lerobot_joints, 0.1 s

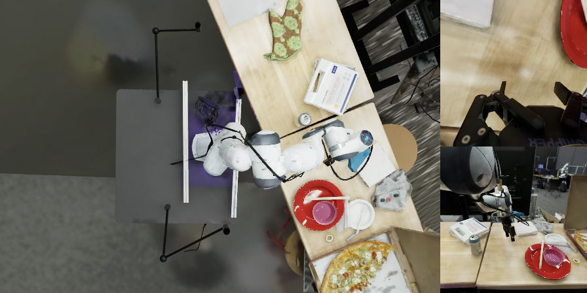R joints -31 13 35 -120 -26 119 -119, 527 -32 62, -15 -26 -95, -66 -69 29, 88. Camera -68 25 1988, 3 -1 -100, 100 1 3
{"j1.pos": -30.9, "j2.pos": 13.1, "j3.pos": 34.7, "j4.pos": -120.1, "j5.pos": -25.7, "j6.pos": 118.6, "j7.pos": -118.8, "grip.pos": 100}

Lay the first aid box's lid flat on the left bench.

{"j1.pos": -27.8, "j2.pos": 14.3, "j3.pos": 31.4, "j4.pos": -120.0, "j5.pos": -24.6, "j6.pos": 119.3, "j7.pos": -119.5, "grip.pos": 100}
